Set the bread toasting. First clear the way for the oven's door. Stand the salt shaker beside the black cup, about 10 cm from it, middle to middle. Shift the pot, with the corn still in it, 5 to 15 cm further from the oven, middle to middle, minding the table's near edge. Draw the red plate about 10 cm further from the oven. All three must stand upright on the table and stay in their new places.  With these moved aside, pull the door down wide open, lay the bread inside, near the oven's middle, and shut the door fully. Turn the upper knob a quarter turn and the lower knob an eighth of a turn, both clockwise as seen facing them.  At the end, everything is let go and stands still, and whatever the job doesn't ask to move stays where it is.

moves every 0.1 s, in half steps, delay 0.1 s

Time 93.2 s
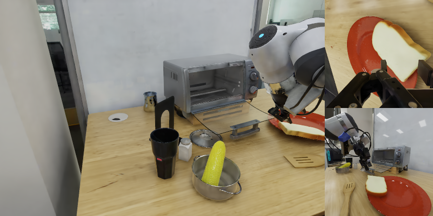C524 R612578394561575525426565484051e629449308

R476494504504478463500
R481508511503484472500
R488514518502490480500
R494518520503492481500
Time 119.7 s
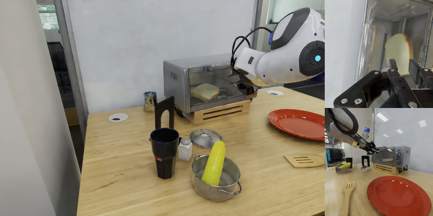C524 R567553430489535593531590469025e628449309

R581492502526506495511
R583492505528506494511
R589494509532508493508
R571498504526506495500
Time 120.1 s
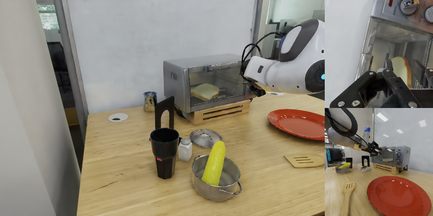C524 R580553434496525597536591478037e629449310

R570500505526504495509
R571500508528504494509
R582500512532504493508
R566500506526502495500
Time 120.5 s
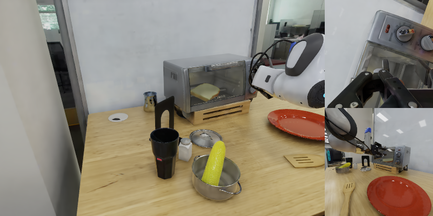C524 R592554438503513599542590487046e628451313

R560502513526502495508
R549500518526500495508
R545500522524500496508
R537500519522498499500
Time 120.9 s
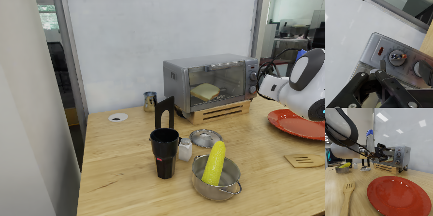C524 R605556442510501600549587495054e625454318

R514498522516494502500
R493496525513492505500
R483492525511492506500
R479490522509492507500
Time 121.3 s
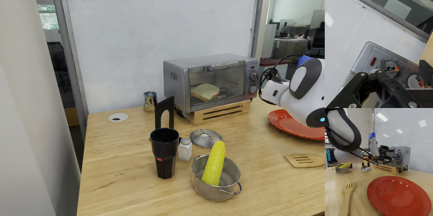C524 R608558446511497599551586497054e623457322

R479492518509492507500
R482492514508492508500
R484492513508492508500
R484492513508492508500
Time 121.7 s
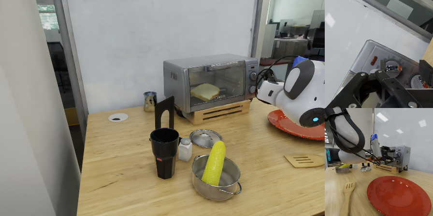C524 R607558449511495599551586498054e622459325

R484490509508492508500
R486490504508492508500
R487490499506492508500
R489488496506492508500
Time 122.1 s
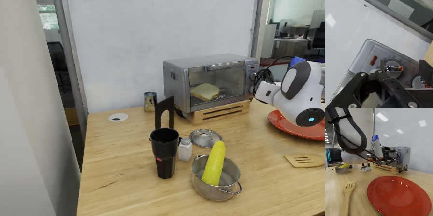C524 R606559451511495599551586499054e621460326

R489486494506492508500
R489486494506492508500
R491486493505492507500
R494490492504494505500
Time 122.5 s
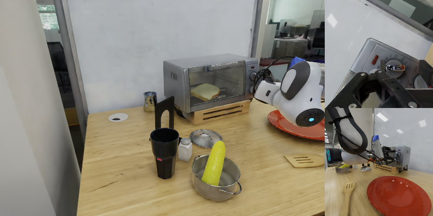C524 R606558452509494599550587501054e621460326

R498494490e493496490
R500496489
R498496490
R496496491
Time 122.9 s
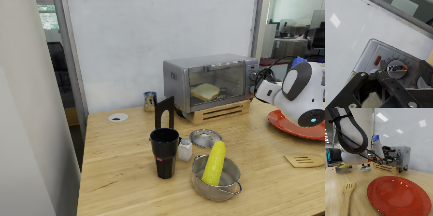C524 R605557452508493599548588503054e620460326

R498496494
R501496497
R504496498
R504496498
